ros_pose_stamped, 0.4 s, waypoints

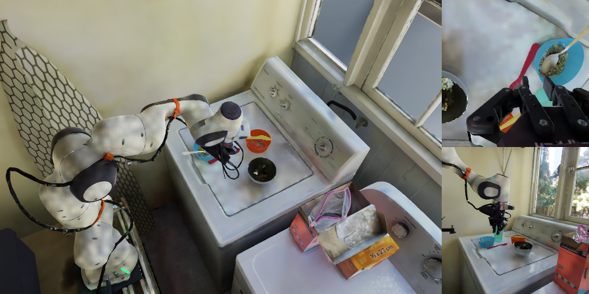R 542 141 131, 5 27 -96, -42 88 23, 30. Camera 187 -542 1178, 27 53 -80, 89 -46 0
pose: {position: {x: 0.5424, y: 0.1412, z: 0.1313}, orientation: {x: -0.209, y: 0.968, z: 0.130, w: 0.052}}
gripper: {position: 0.0296}

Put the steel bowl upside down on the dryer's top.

pose: {position: {x: 0.5672, y: 0.0811, z: 0.1306}, orientation: {x: -0.284, y: 0.899, z: 0.166, w: 0.289}}
gripper: {position: 0.0353}
